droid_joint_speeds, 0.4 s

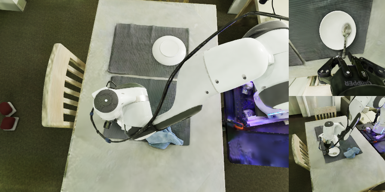R joints 6 56 6 -72 -12 136 26, 772 133 53, 14 -3 -99, 19 98 0, 33. Camera 607 247 838, 2 -27 -96, -100 -8 0

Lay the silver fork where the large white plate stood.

[0.01, 0.08, -0.01, 0.06, 0.00, 0.02, 0.00, 0.66]
